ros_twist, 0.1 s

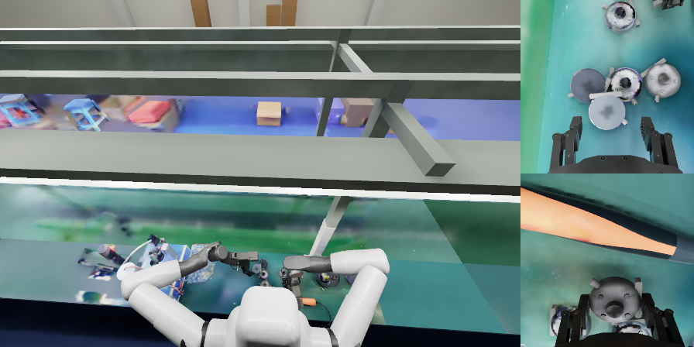R 256 -123 37, -3 -4 -100, -23 97 -3, 54. L 323 83 90, 8 -59 -80, -100 -3 -8, 62. Camera -44 9 1203, 69 4 -72, 5 -100 -1

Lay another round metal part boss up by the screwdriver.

right_twist: {linear: {x: 0.003, y: -0.004, z: -0.019}, angular: {x: 0.00, y: 0.00, z: 0.00}}
right_gripper: {position: 0.013}
left_twist: {linear: {x: 0.010, y: 0.014, z: -0.009}, angular: {x: 0.16, y: 0.02, z: 0.01}}
left_gripper: {position: 0.063}
